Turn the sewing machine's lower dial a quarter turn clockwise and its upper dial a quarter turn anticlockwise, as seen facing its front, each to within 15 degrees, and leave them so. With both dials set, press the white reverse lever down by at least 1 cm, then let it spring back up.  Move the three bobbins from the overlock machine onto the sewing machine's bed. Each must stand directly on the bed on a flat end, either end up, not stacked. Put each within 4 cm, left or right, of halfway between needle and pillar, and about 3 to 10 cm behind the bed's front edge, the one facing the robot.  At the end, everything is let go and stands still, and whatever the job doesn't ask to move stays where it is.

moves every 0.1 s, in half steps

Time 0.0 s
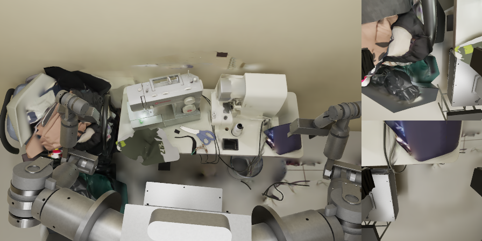C570 R645801339499600500600501493096e667786294 L384814360502600501599498487096e373799308

R489506509502500500500e492504503
R455522532510498495500e470512507
R407536558517492493500e441520513
R362542576525486492500e415526517
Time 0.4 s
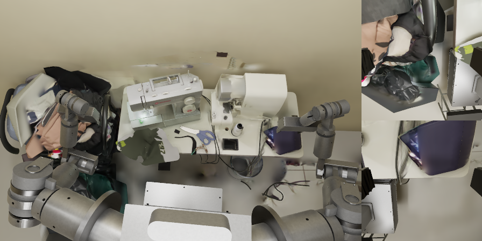C570 R630806349503599511600497497096e658789296 L384814360502600501599498487096e373799308

R319538586536482493500e395528517
R280522583546476496500e381524514
R251496567552472500500e374518509
R233468543554466503500e374510507
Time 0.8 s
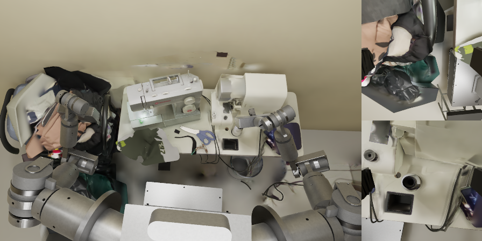C570 R579808366499588548599493514096e632793298 L384814360502600501599498487096e373799308

R228442513557462509500e380504500
R246424483553464514500e393498495
R280420462545466514500e409494494
R336432456535472513500e435494493
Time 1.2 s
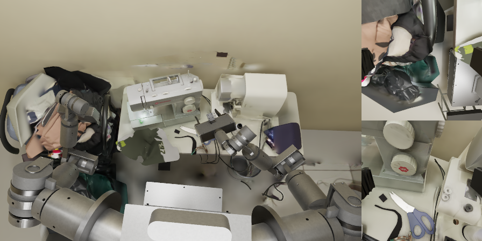C570 R528792363475562574593493537096e611793298 L384814360502600501599498487096e373799308

R407460468519484508500e463496495
R469486489506496501500e484498499
R496498498
hold
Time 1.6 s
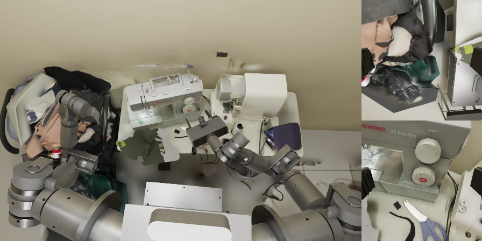C570 R520788360470557577591492541096e607793297 L384814360502600501599498487096e373799308

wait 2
R502502506e502502498
R506508520506504499500e503506492
R509514533514510497500e503510484
R512520543517512493500e500514478
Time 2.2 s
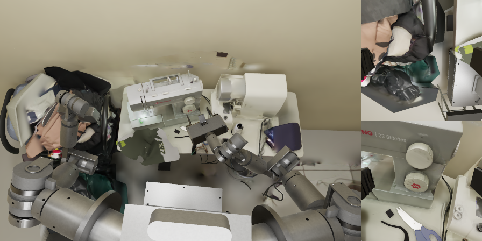C570 R521790366476551582593488535096e607794295 L384814360502600501599498487096e373799308

R514524549523512490500e499518470
R516526551529510486500e503522464
R514526545531508481500e503522462
R511524535534504477500e503522460
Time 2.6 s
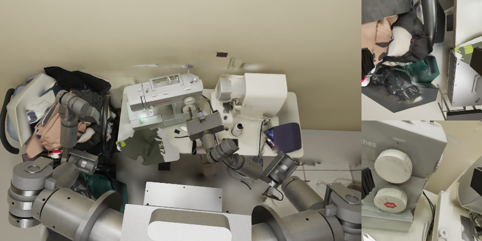C570 R524794377487532594592469523096e607799287 L384814360502600501599498487096e373799308

R502524524536498473500e504522455
R491526509534494471500e504520455
R482526496532490471500e502518458
R473526488530488471500e503516462
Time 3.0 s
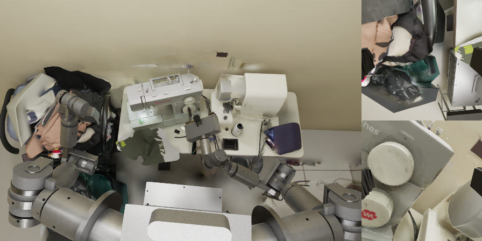C570 R522799379486508599581444516096e608803278 L384814360502600501599498487096e373799308

R470528480526486472500e501512466
R470526476520486476500e504510472
R476522480513490483500e500508480
R485514487507494489500e499504488
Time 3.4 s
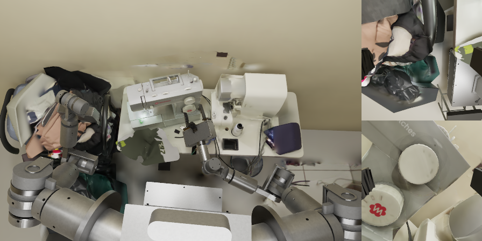C570 R516803375478498597570430515096e609805273 L384814360502600501599498487096e373799308

R496506494e500502496
hold
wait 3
R497500510500500500495
R494500519500500500495
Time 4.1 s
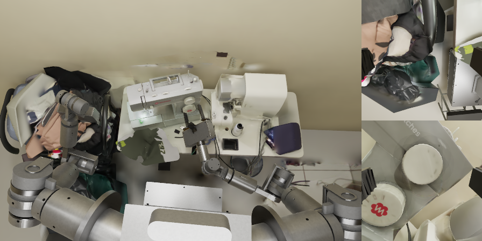C570 R515804376477497597569429514092e608805273 L384814360502600501599498487096e373799308

R494498521500500500493
R494498521500500500493e483498493
R496498522500500500493e481498490
R496502520500500500493
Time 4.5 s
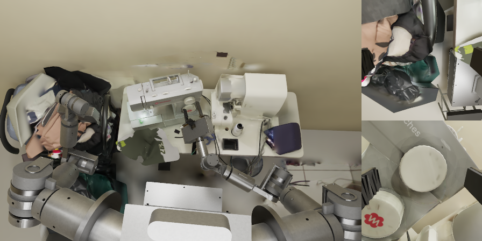C570 R514804380477497597569429515081e605804273 L384814360502600501599498487096e373799308

R496500520500500500493
R496498520500500500493
R494498523500500500493
R494498523500500500493
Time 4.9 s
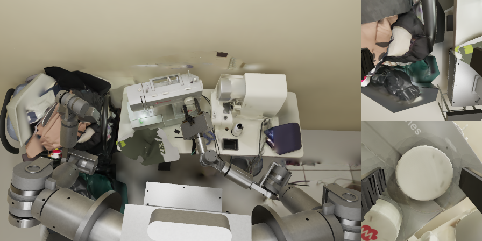C570 R513804385477498597569429515071e603803276 L384814360502600501599498487096e373799308

R497498516
R499498510e490498497
R498498504500500500495e491500493
R500500500500502500495
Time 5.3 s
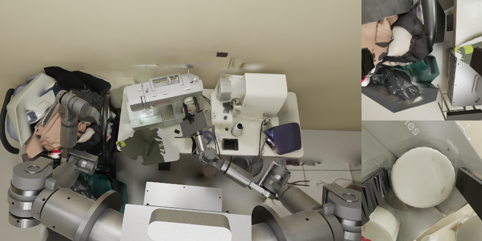C570 R512804387477497597569429514065e602802276 L384814360502600501599498487096e373799308

R500500500500500500493
R500500500500500500493
R502500500500500500493
R500500500500500500493
